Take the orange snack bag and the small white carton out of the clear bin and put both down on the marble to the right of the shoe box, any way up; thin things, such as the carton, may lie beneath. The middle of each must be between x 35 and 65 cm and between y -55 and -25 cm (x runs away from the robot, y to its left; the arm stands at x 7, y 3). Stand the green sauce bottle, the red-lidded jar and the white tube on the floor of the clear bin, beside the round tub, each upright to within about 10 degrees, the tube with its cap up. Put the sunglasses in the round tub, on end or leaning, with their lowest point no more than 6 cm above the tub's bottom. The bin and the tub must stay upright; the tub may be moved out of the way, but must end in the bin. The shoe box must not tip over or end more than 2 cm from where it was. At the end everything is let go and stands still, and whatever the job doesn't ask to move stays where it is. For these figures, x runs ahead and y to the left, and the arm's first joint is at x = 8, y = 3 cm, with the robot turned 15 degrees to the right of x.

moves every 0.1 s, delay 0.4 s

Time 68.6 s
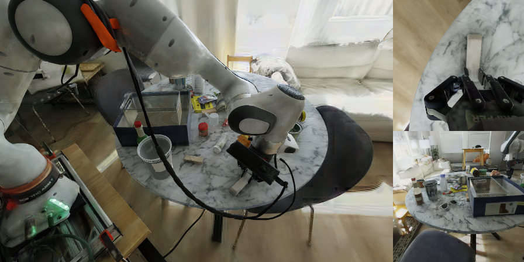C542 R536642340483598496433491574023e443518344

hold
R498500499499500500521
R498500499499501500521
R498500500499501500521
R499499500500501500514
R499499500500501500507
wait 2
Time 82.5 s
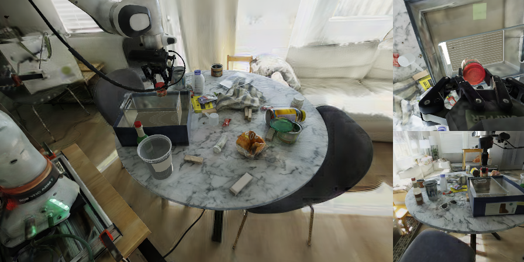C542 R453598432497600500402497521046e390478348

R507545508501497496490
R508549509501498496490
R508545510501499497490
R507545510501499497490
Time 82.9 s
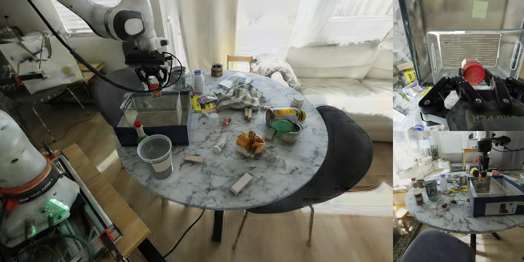C542 R446602435497600500400497505046e389478350

R507542511502500497490
R507537511502500498490
R506533510502500498490
R506528510502500498490
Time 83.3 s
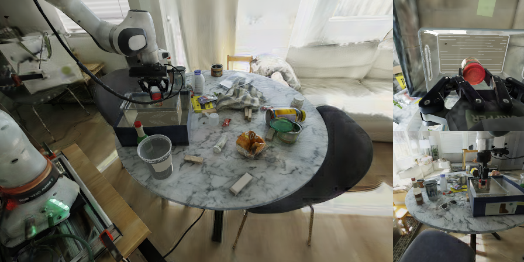C542 R446614434498600499400498503046e392481355

R507525510503500498490
R506519510503500498490
R506517510503500498490
R506516509
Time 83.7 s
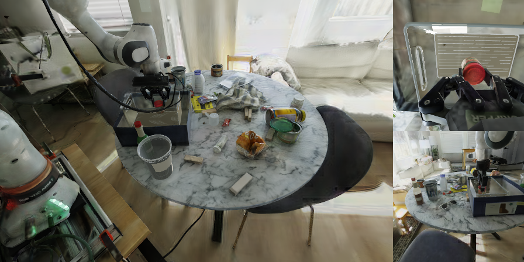C542 R447624434499600498400499503046e395484361

R506516509
R506516509
R506517509
R506515509
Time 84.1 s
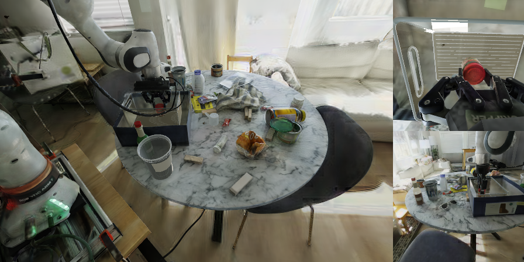C542 R447628435499600499400499503046e396486363

R506512509
R506509509
R506507509
R506506509
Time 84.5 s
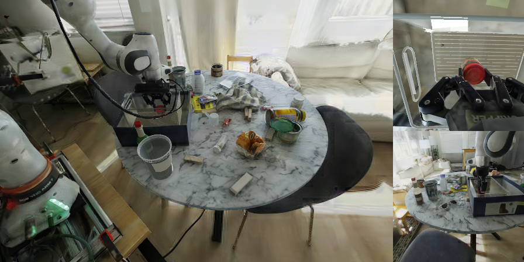C542 R447631435499600499400499503046e397487365

R505506508
R504505506
R503503505
R502501503
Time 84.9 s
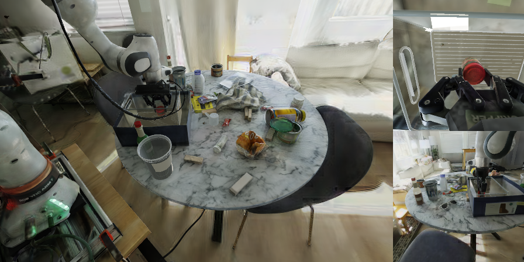C542 R447632435500600500400500503046e397488366

R502500502
hold
hold
hold
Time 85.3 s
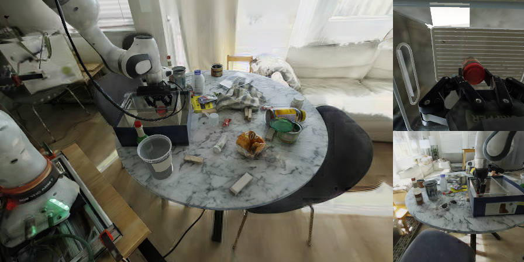C542 R448634437501600501400501503046e398489367

hold
hold
hold
hold
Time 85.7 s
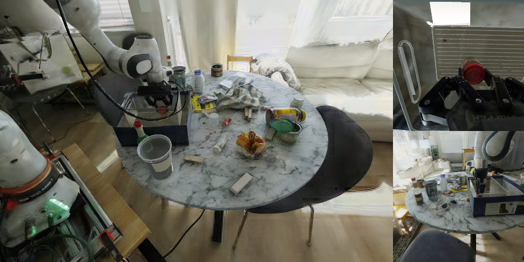C542 R448634437501600501400501503046e398489367

hold
hold
R499499499499500501514
R499499499499500501514
R499499499499500501514
R499499499499500501510
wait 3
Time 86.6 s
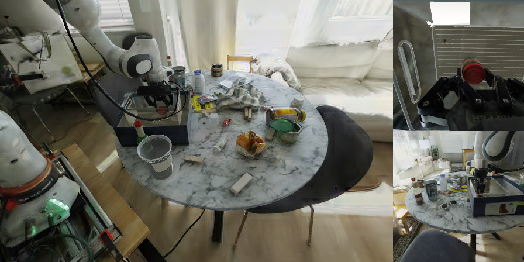C542 R448634437501600501400501503054e398489367

hold
hold
hold
hold
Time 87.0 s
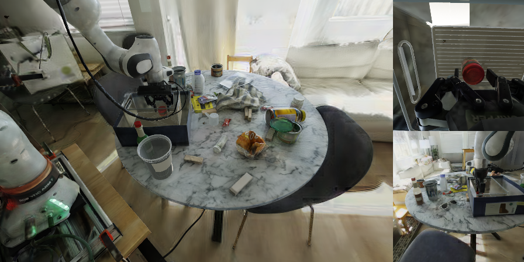C542 R448634437500600501400500503060e398489367

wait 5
R500486499
R500471500
R500448499
R500430498
R501420495501501498500
R503419491
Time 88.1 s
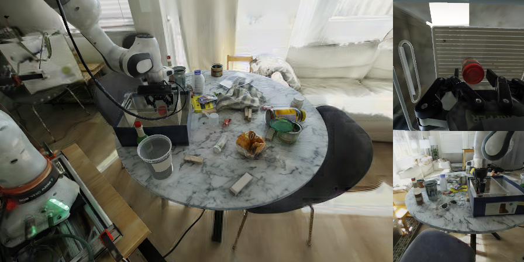C542 R448633437500600500400500503060e398488366

R512436480504504496500
R521454471506507495500
R518477471505506495500
R520492466507507495500
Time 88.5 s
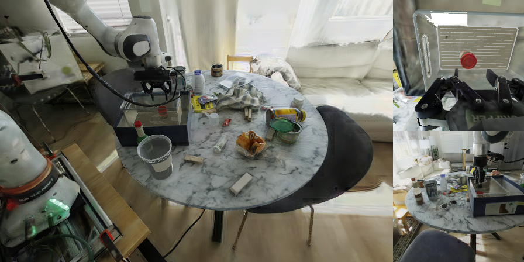C542 R448615439498600502400498502060e394483358

R523499466510507494500
R528500463513509494500
R522500469511507495500
R523498468512507495500
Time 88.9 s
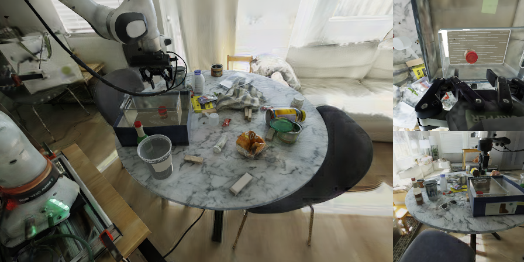C542 R454600434501600507400501507060e389477347

R523497468513507494500
R527497465514508494500
R521497469511507495500
R523498468511507495500
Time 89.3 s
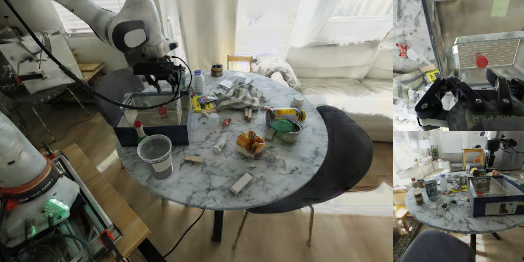C542 R462600425505599516401503515060e388476342

R524498468513508495500
R529499465514508495500
R523500469511507495500
R525501468510507495500
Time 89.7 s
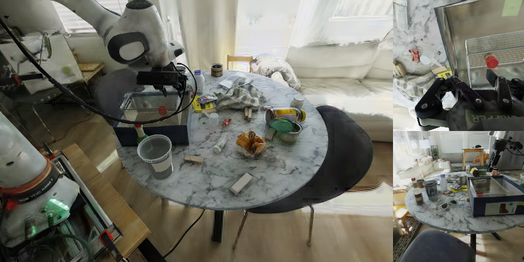C542 R470600416510596527403503523060e388475338

R526501468511507495500
R530502464512508495500
R526503469508507496500
R528505469508507497500
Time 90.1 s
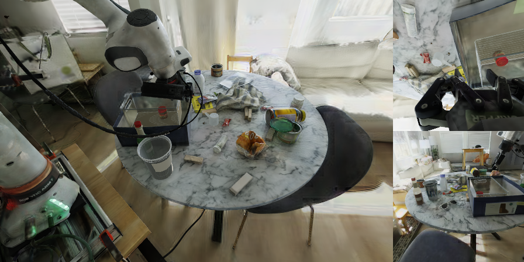C542 R478600408514591539405501531060e388475336

R530506469510506498500
R535508465512507498500
R532507469509506498500
R534508467509506499500
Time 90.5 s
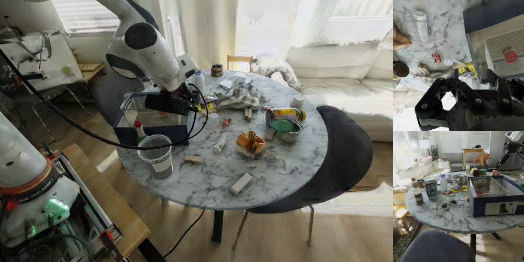C542 R485600399520585550408499538060e390475334

R534509467509506499500
R537511464511507500500
R531512468508506500500
R531518467507506500500
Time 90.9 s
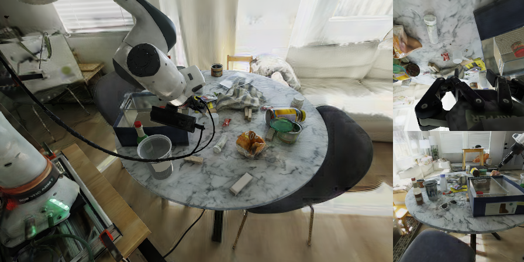C542 R493600391524577559410495543060e393476334

R530523468508505500500
R530527467508505501500
R526538470506504501500
R520544476503503501500
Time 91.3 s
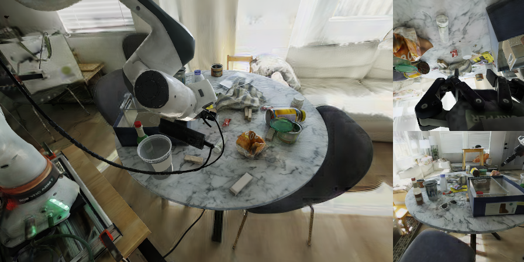C542 R502600383528568567413489547060e398478336

R514546483
R509543488498502502500
R507534491498501502500
R505529492498501502500
